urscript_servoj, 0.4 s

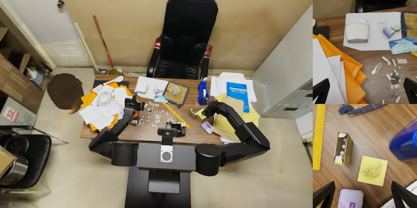R joints -43 62 59 -90 -64 24 49, 436 -314 140, 31 35 -89, 76 -65 1, 77. L joints 17 -36 -32 115 31 30 -59, 452 215 181, 76 -13 -64, -17 -99 0, 99. Camera -159 48 1349, 46 1 -89, 6 -100 2
servoj([-0.7467, 1.0904, 1.0307, -1.5782, -1.1172, 0.4219, 0.8578]) # right
rq_move(58) # right
servoj([0.2903, -0.6272, -0.5630, 2.0142, 0.5407, 0.5270, -1.0254]) # left
rq_move(1) # left

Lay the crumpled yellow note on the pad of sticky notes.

halt
